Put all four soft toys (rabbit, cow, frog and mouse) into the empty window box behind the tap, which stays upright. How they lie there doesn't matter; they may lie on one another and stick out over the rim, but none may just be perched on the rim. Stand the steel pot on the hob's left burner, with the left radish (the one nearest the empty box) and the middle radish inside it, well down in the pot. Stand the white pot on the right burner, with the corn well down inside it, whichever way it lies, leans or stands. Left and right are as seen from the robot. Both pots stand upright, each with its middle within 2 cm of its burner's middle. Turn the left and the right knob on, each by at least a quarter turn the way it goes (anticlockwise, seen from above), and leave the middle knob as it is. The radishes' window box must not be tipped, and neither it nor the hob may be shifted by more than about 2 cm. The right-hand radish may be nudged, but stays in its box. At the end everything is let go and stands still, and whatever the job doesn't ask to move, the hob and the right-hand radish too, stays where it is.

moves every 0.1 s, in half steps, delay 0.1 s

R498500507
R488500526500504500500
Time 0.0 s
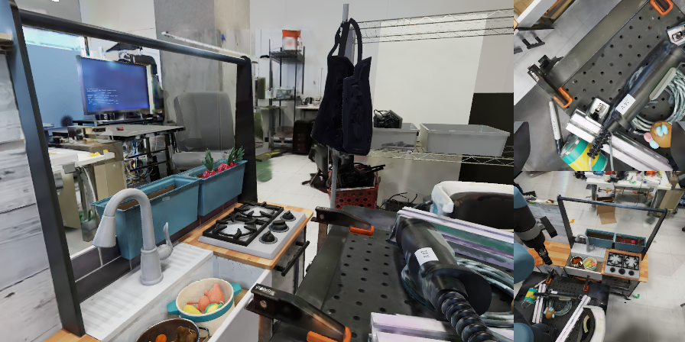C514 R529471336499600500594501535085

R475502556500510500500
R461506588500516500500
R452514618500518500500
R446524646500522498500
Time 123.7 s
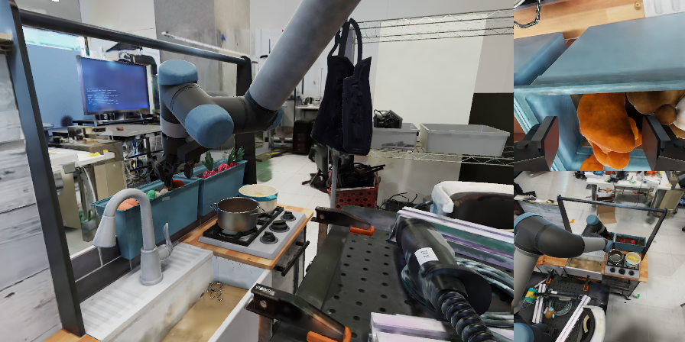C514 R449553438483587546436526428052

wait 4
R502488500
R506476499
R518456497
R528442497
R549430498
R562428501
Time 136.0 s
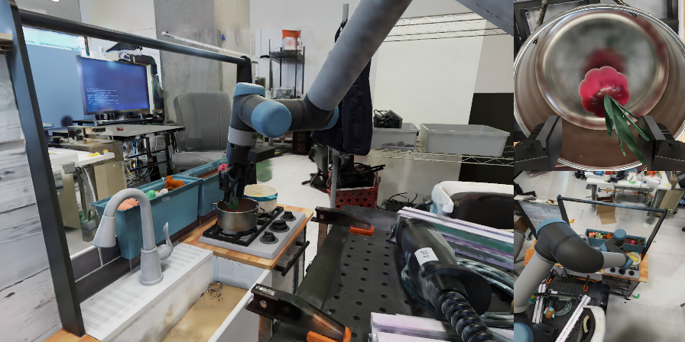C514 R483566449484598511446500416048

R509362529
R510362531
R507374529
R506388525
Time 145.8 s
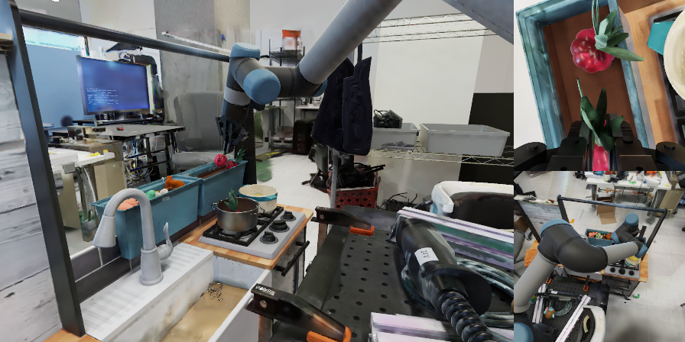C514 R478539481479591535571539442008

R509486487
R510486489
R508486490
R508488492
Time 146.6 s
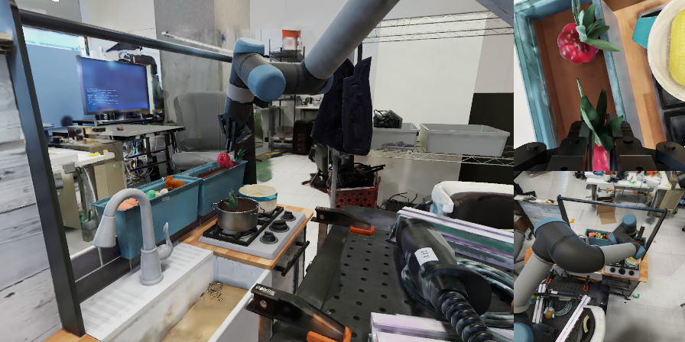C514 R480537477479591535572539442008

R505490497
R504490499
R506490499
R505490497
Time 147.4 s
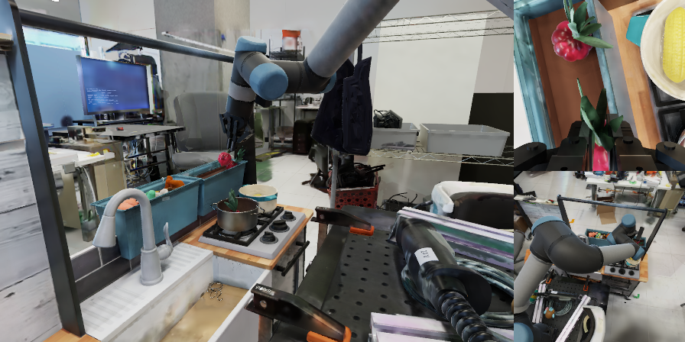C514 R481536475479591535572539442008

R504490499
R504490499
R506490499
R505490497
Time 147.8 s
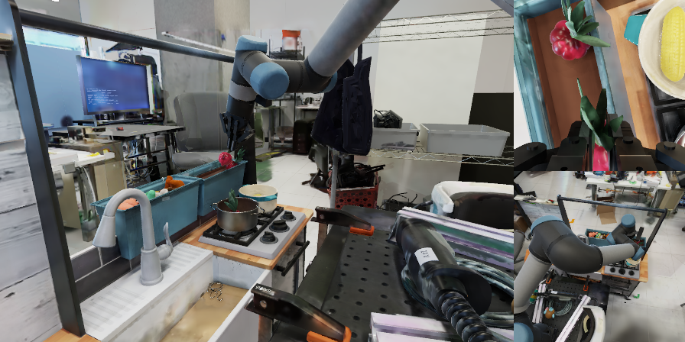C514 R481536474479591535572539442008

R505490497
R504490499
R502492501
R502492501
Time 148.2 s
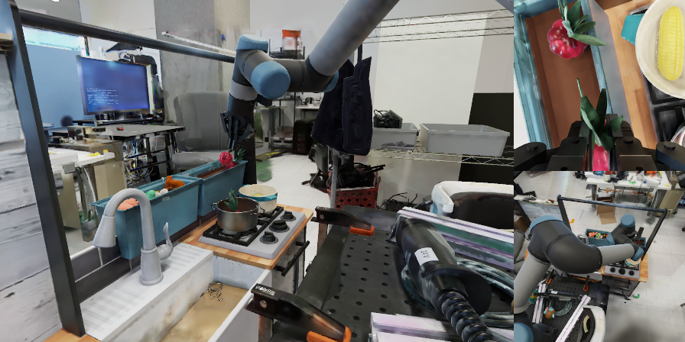C514 R482536474479591535572539442008

R502492501
R500494502
hold
hold
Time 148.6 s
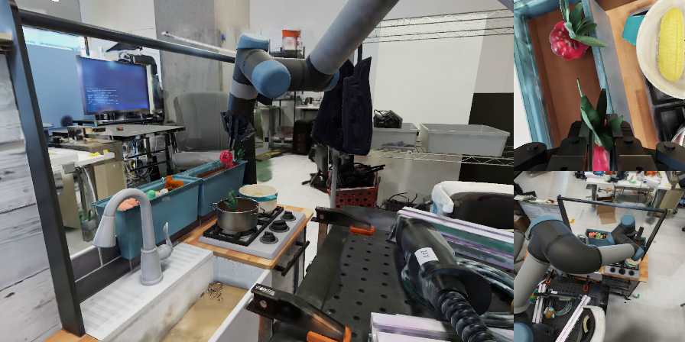C514 R482535474479591536571539442008

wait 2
R502510493499498494492
R508534475499494480492
R516566450498488461492
R525590428500482442492
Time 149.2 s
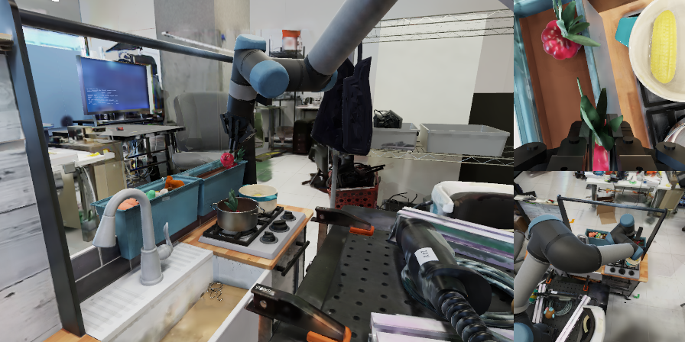C514 R483538472485592535575534444008

R534596415499478430492
R539586410500474426492
R538570416499474430492
R532550430498476443492
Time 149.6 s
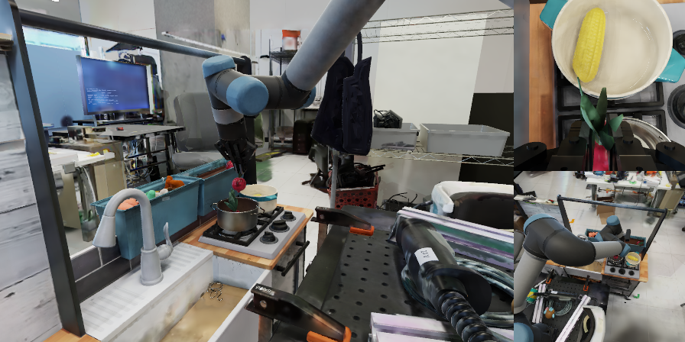C514 R490553456523590536590495457008

R519532454498484461492
R508518475497492482492
R501514489499498494492
R500512494
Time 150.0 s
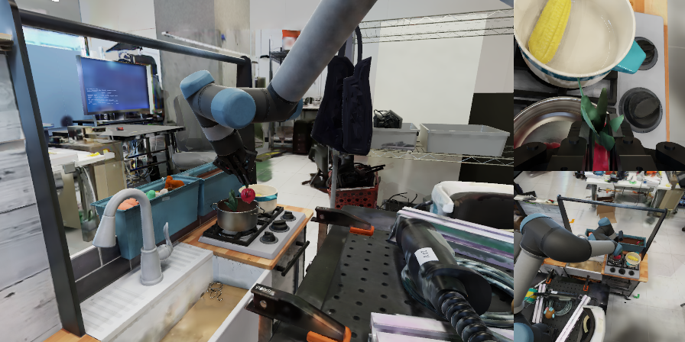C514 R492556451535586538591480463008

R501510496
R501508496
R501508496
R501506496
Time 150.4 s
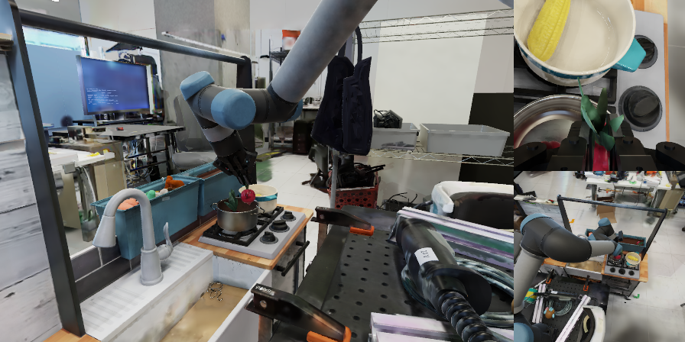C514 R492556450535586538591479463008

R499504496
hold
hold
hold
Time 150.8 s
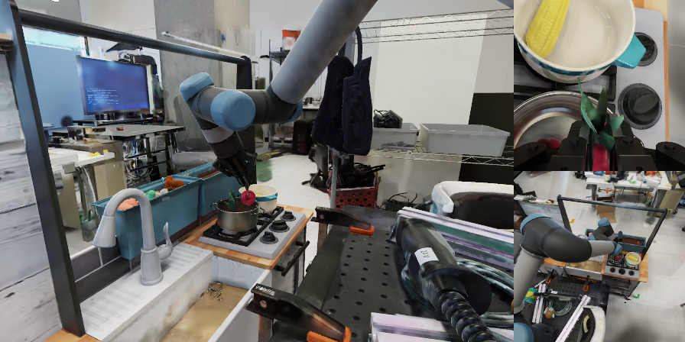C514 R492557450535586538591479464008

hold
R500512502500500498492
R500522506499502496492
R498530507499502494492
R496528507499504494492
R498530507499502494492
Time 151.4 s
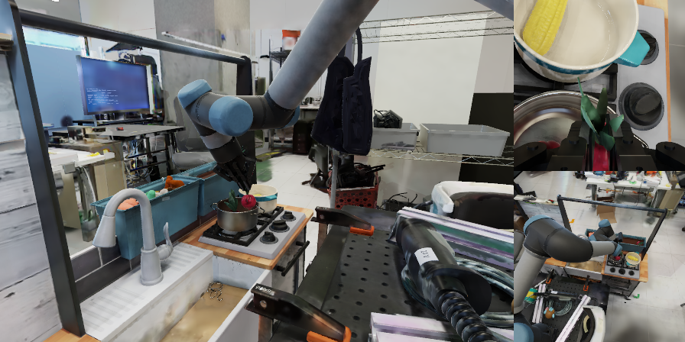C514 R492561451538585537590476463008

R498530507499504494492
R498530507
R497528505
R499528502
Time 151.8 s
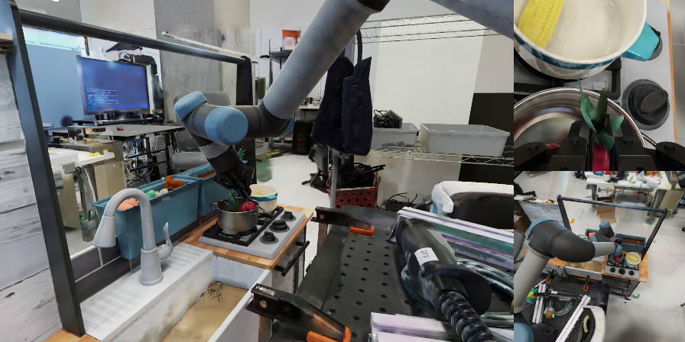C514 R492567451541584535588473461008

R499526502
R499516502500500500527
R499504502500500500527
R499498502500500500527
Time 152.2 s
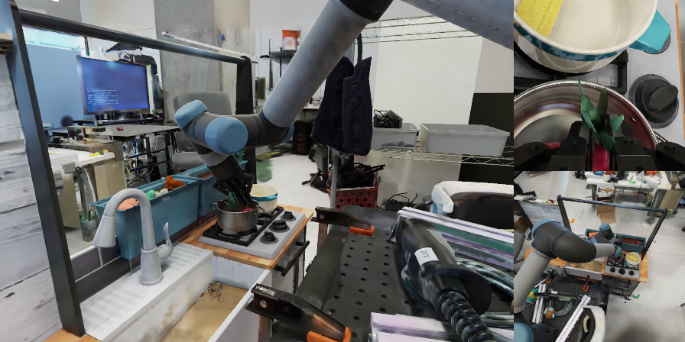C514 R492571451541584535588473462014

R499498502500500502516
R499498502
R499496502
R499496502
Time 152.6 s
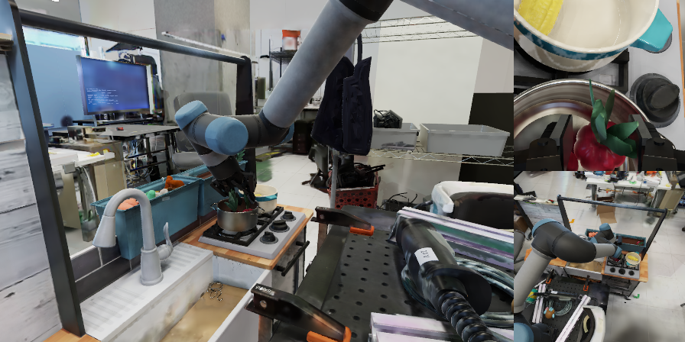C514 R492571451541584535588473462035

R500496502
R500496502
R500496502
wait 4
R498484500
R498470499
R497444495500500500517
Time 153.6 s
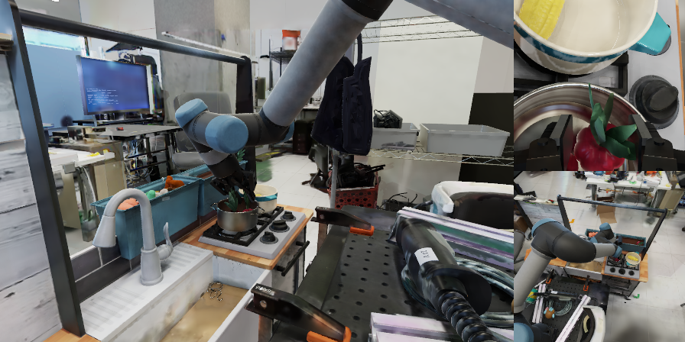C514 R492569452541584535588473461035

R498428490500500500517
R495414466496500507516
R496410443491498515500
R497412422489498521500
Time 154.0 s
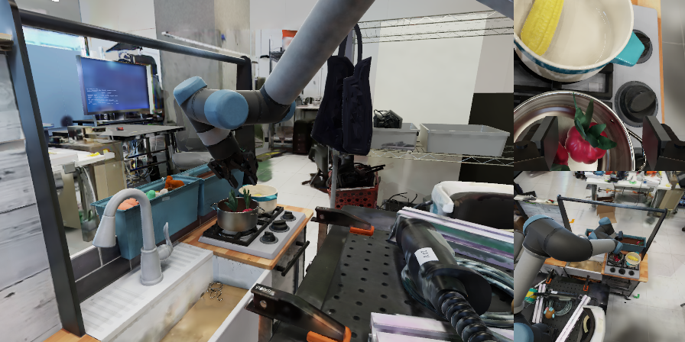C514 R491554447537587533589476462052

R498416420487498522500
R500430426488498519500
R500438436490498517500
R501466463494500510500
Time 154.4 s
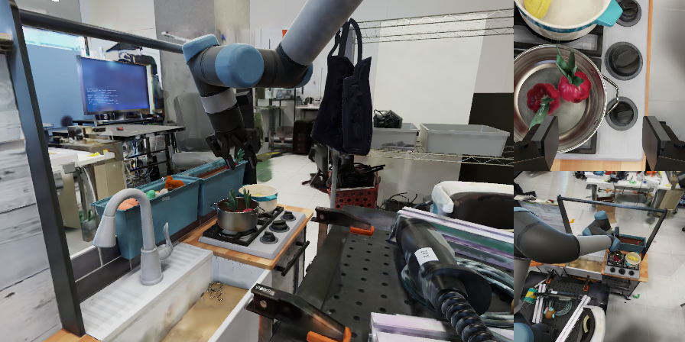C514 R491540434525593527592485465052

R500488484
R501504498
R501506498
R501506498
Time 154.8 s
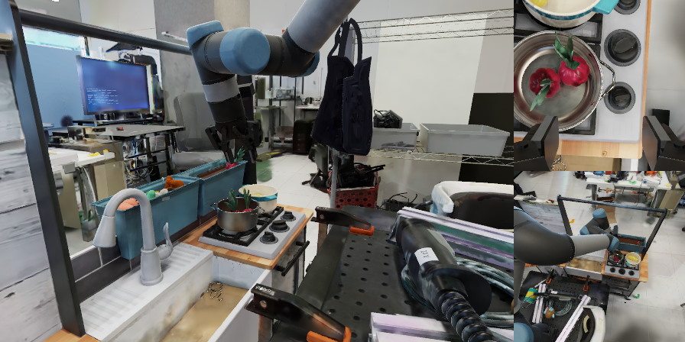C514 R491538432523594526593487464052

R501504498
R502504500
R502504500
hold
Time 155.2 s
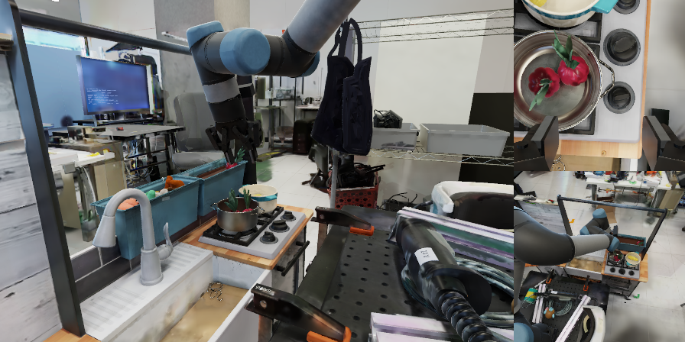C514 R491538432523594526593487464052

hold
hold
hold
hold
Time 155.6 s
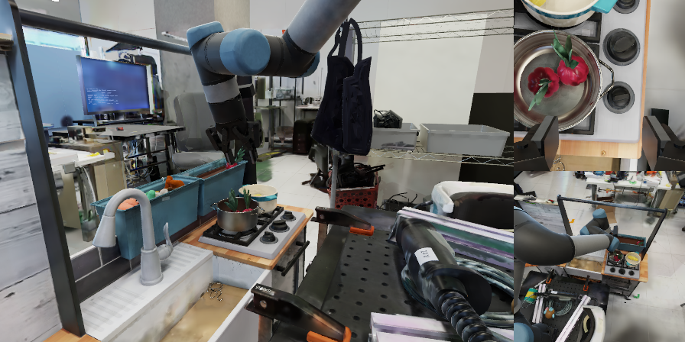C514 R491538432523594526593487464052

hold
hold
hold
hold
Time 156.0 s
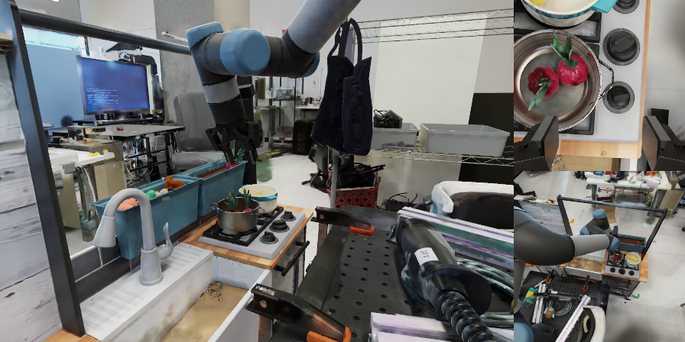C514 R491538432523594526593487464052

done
